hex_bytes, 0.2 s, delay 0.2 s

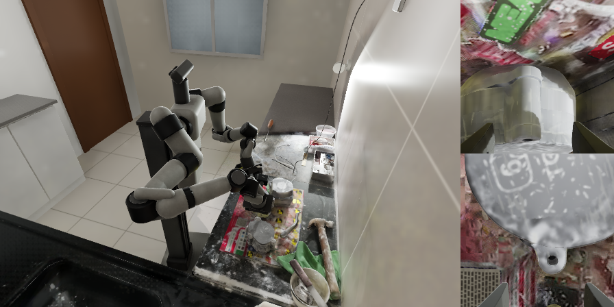R 110 719 665, 10 91 41, 96 2 -28, 40. L 110 732 815, 30 83 -48, 86 -2 52, 42. Base. Camera 803, 0 56 83, 100 0 0

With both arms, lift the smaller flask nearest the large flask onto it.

8127F48928067F37F38BD7F27F486A80E7F77FD876800800800
